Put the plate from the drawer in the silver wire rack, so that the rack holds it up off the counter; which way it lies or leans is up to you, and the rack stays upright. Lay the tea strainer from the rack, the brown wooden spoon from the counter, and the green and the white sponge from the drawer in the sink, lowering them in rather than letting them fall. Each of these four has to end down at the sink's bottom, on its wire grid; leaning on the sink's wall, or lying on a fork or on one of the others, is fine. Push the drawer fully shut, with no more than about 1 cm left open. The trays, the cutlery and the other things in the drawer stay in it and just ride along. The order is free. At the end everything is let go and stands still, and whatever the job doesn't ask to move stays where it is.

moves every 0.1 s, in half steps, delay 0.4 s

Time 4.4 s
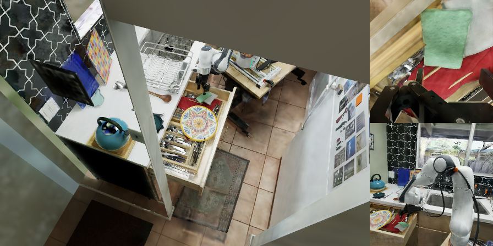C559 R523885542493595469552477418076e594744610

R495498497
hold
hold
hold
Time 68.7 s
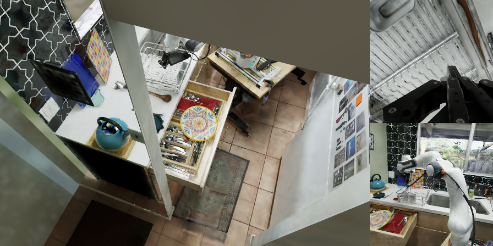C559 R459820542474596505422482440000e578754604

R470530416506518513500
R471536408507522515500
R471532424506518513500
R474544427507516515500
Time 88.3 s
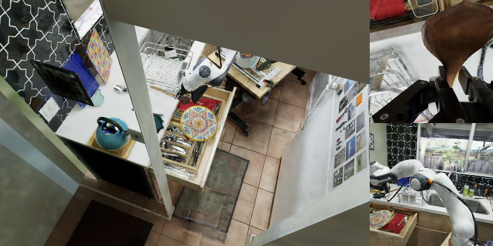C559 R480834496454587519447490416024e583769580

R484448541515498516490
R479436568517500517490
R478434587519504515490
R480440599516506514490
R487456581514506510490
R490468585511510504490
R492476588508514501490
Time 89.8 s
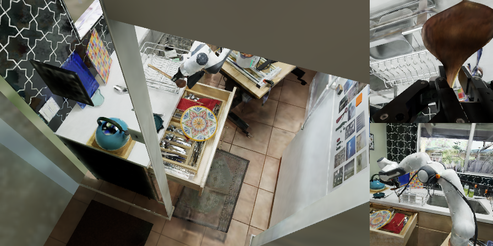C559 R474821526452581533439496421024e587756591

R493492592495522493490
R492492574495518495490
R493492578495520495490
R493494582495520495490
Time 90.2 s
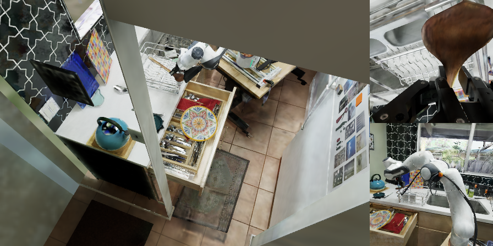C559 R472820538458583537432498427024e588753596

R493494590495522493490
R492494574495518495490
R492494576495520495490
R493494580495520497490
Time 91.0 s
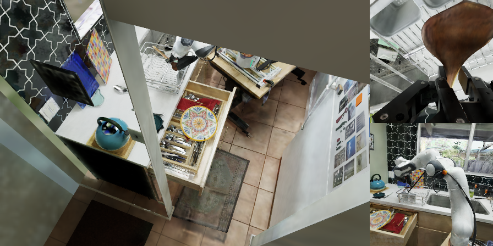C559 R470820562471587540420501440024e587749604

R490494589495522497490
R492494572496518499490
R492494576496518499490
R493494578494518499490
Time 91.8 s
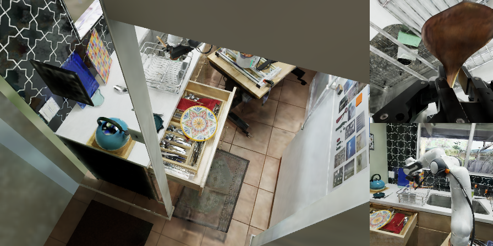C559 R468821586482589541411503455024e587746611

R486496585494520501490
R485496569494516503490
R484496574494516503490
R484498574495516505490
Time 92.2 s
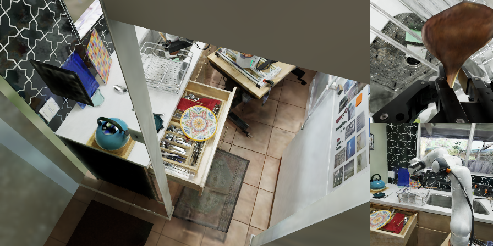C559 R467821598487590541407503463024e587745615

R481500584493518505490
R479500568493516505490
R477504571495516505490
R476508573495516507490
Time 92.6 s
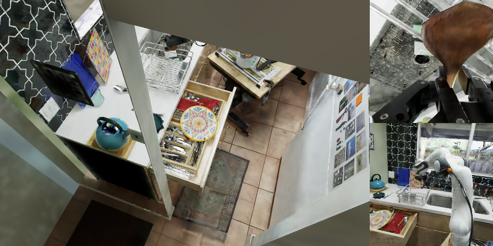C559 R467822610492591540404504471024e587744618

R475512581495516507490
R475510567497514507490
R473516569497514507490
R471522570499514506490
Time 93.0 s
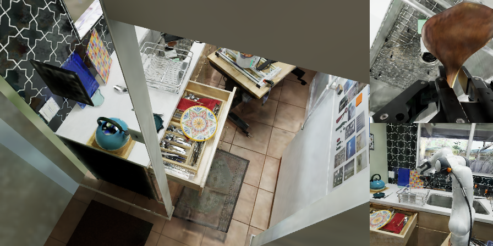C559 R467824621496592539402504479024e586744620

R468530578499516508490
R466524564501514508490
R464532567503514508490
R462540567503516508490
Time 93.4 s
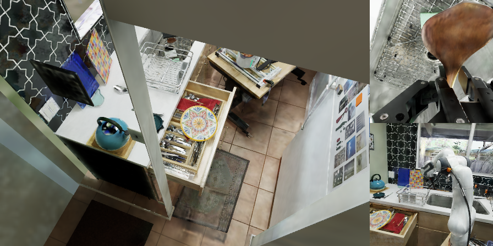C559 R466827632498593537401503487024e585744622

R459548574505518507490
R461540561505514507490
R460546563506514509490
R459552561508514509490
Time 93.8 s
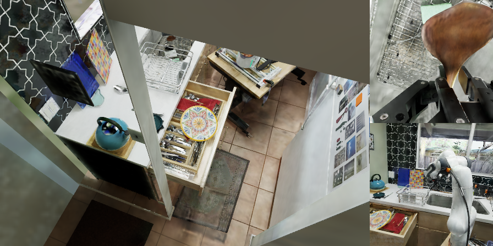C559 R466832642500593537400503493024e583745623

R460560565508516509490
R462548555508512509490
R460552555508512509490
R458556555510512509490
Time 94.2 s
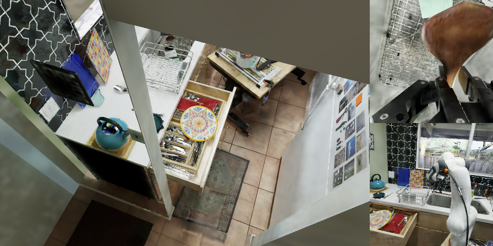C559 R465840651502592538400502500024e579747623

R457564562510512509490
R460552553510510509490
R458558555510510509490
R457560556510510509490
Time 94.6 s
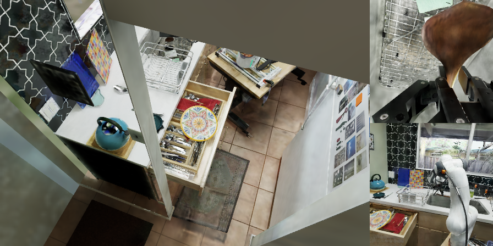C559 R463849658503592540400500506024e575750622

R455568560510510509490
R456554552510508509490
R454558554509508507490
R450560555509508507490
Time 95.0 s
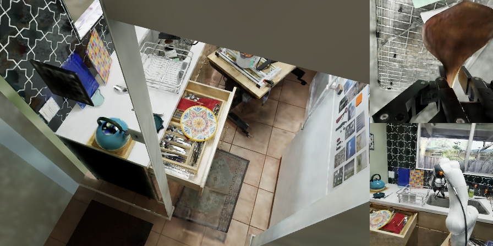C559 R462859665504591542401499511024e570754621

R445566560509508507490
R446554552509506507490
R442560552509506507490
R437564551509506507490
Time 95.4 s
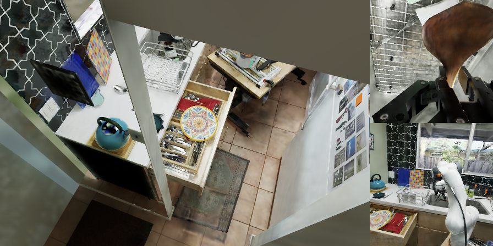C559 R461869671505590544401498516024e564758620

R436574553509506507490
R438560545509504505490
R437566547509502505490
R433572546507502505490
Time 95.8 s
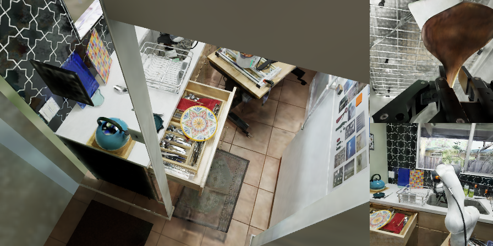C559 R459878678506589546402497519024e558765620

R431580548507502505490
R436566541505502503490
R438574541507500503490
R439576536505500503490
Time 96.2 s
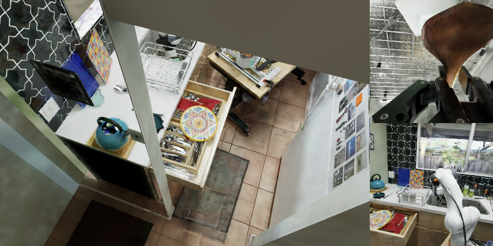C559 R457887684507587548403496522024e552772621

R440576532505500505490
R444572529505500505490
R449556523505498505490
R454550516
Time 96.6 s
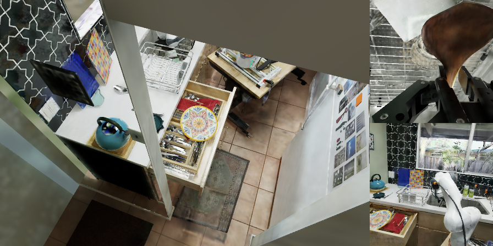C559 R453896690509587549403496524024e546781622

R457544509
R461540507
R463536506
R464534506
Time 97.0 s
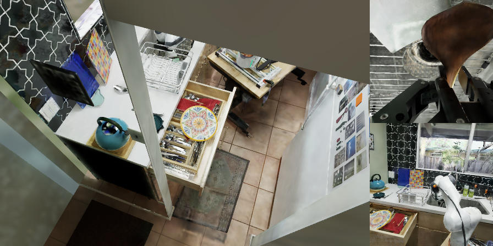C559 R451905693509586551403496524024e542788624

R464532506
R466534506
R466534506
R466528506
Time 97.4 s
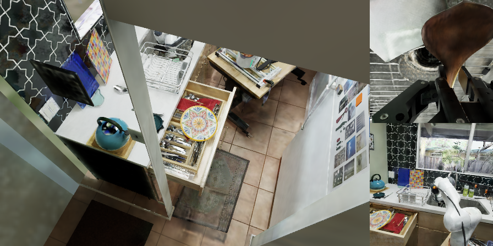C559 R450909693509586551403496524024e541792624

R466522506501498504526
R468518503501498504526
R468514503499498504526
R470514503499498504517
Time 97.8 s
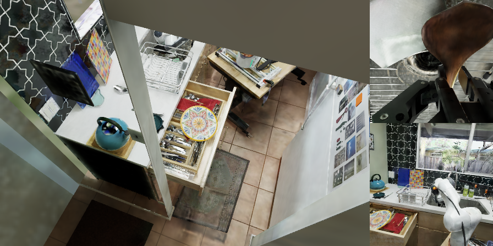C559 R450911694509586551403496524024e540794625

R472514503499498504507
R474514502
R478510502
R484504499
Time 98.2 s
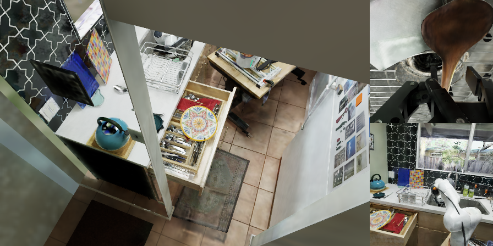C559 R449912694508586551403495524051e540795626

R489498498
R495496497
R500496498
R504496499
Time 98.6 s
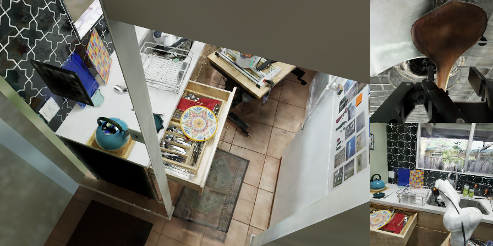C559 R447914694507586551403494524051e539797627

R504498499
R506498499
R506498499
R506498499
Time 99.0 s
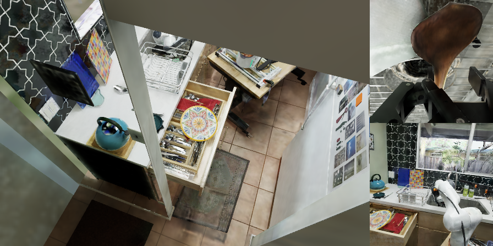C559 R445914694506586551403493523051e539798627

R506498499
R506498499
R506498499
R506498499
R504498499
R504496499
R502496498
R502496498
R502496498
R502496498
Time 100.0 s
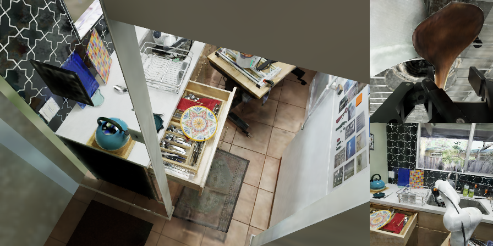C559 R446914694507586551403494523051e539798627

R502496498
hold
hold
hold
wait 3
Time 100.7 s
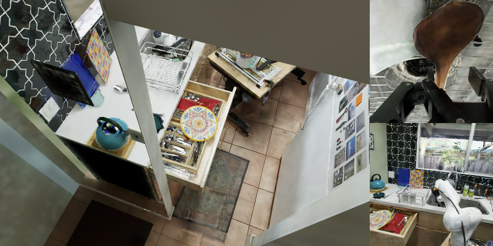C559 R446913694507586551403494524051e539797627

hold
R500468500
R502434498
R512398476494504503500
R527374453489508506500
R551376417479512509500
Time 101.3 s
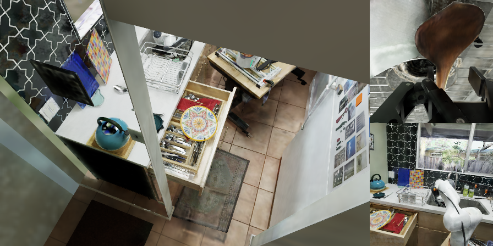C559 R446913694507586550403494523051e540796626

R571390391474516512500
R579414388471518511500
R578432396473518510500
R570446409476516512500
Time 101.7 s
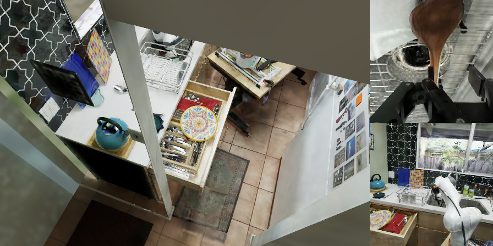C559 R445899690503588548404489526051e544786624

R551462441482512511500
R548462446481512509500
R545460444479514509500
R546454436475516510500
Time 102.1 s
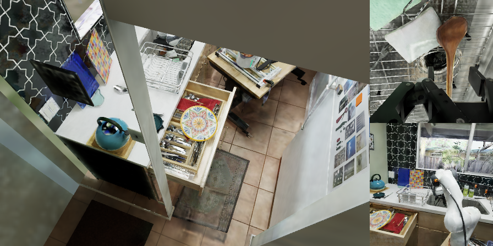C559 R454887673501594535407488534051e553770621

R534458446479512509500
R537454441477512508500
R541452439475512506500
R548450433471514507500
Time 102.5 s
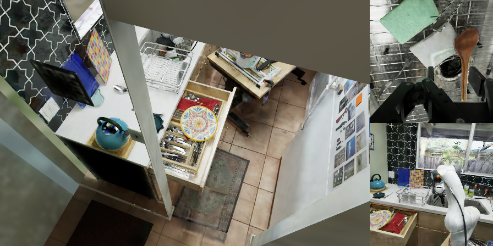C559 R461883665499597526409488540051e561761621

R538456447476510504500
R544452446474510502500
R547450444472510501500
R556446436467512499500
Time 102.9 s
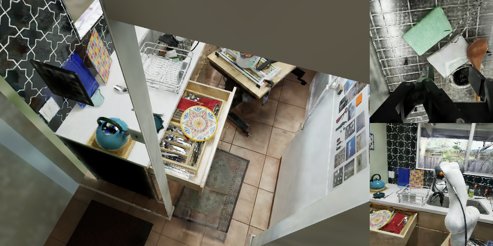C559 R467878656497599515412491546051e569754623

R543454452474508500500
R547450452471506499500
R550448449469506499500
R554448445465506498500
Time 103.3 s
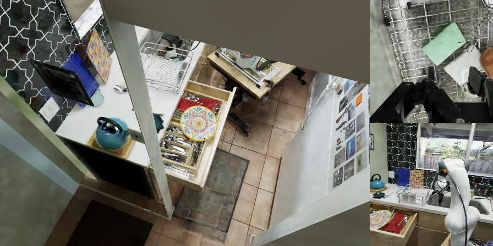C559 R474873647497600502414496552051e577748627

R557442442463508498500
R559438442461508496500
R556440448463506496500
R558440448461508498500
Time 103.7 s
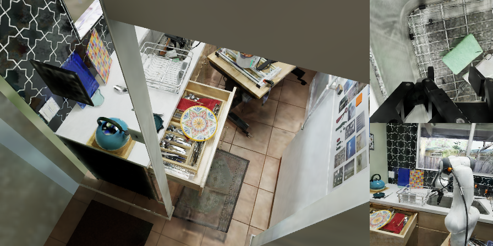C559 R481868639497599488416504555051e585743630

R558440446461508498500
R554444448463508498500
R556446444463510498500
R555448442463512496500
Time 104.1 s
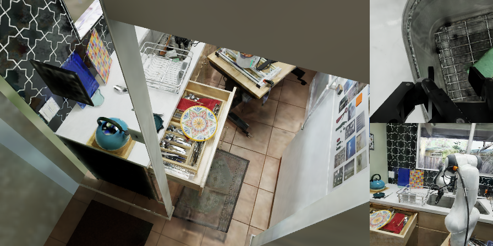C559 R490862629499596471419516556051e594740634

R551452443463512498500
R551456439465512498500
R550458437465514498500
R548460435465514496500
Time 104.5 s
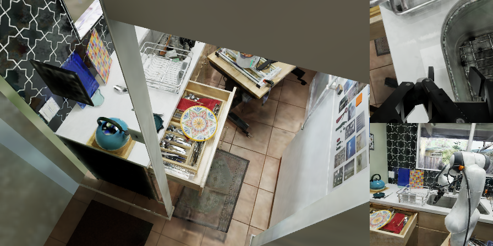C559 R500857619499589454422528556051e603738639

R547466431465516496500
R545470428467518495500
R544474424467518495500
R540480422469520495500
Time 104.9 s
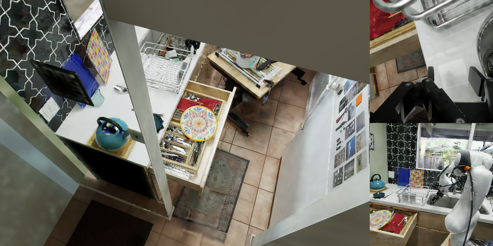C559 R509854609498580440427540555051e611737642

R534486423471522495500
R530492424475524496500
R514490447484518499500
R511494445484518499500
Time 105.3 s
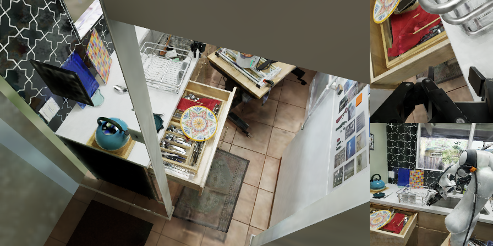C559 R519853597496568427434553553051e617737645

R507496442483520497500
R509502432481524495500
R503500447487518496500
R500504441487518496500
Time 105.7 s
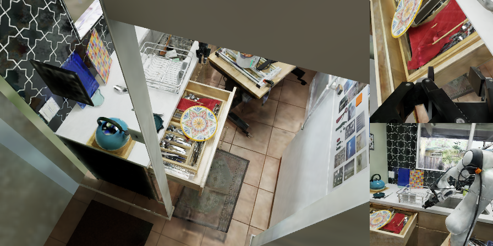C559 R526855586493560420441562552051e620737646

R494504436487520496500
R494508424485522494500
R488508439491516495500
R483516436493514493500
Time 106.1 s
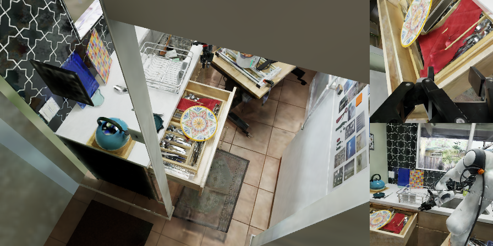C559 R532857576488553416449569551051e619737646

R476518429492516491500
R474522415490518489500
R470518428493514493500
R463520421495512493500
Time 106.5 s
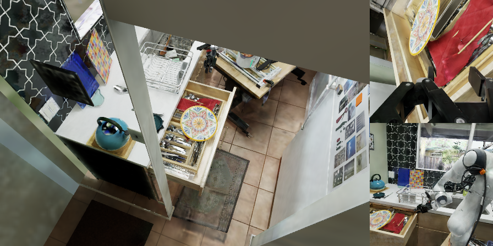C559 R536859566483548414456575550051e617737644

R453518412494512491500
R449520399492512489500
R451516413494510491500
R448522407494508489500
